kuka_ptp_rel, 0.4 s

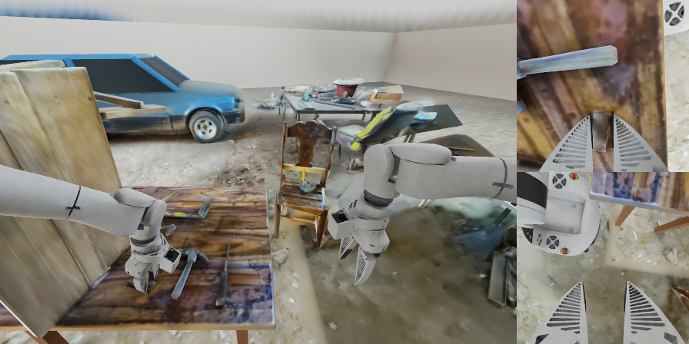R joints 37 -70 -97 -132 1 -52 78, 420 -236 146, 1 0 -100, 98 18 1, 71. L joints -52 58 139 -113 -5 42 -52, 452 379 17, 6 26 -96, -97 23 0, 35. Base. Camera 48 25 667, 87 0 -50, 0 -100 0

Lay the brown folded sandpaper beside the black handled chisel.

L: PTP_REL {A1 -6.80, A2 2.33, A3 3.05, A4 -4.13, A5 2.82, A6 -2.57, A7 -4.39}
L: GRIP(0.0)
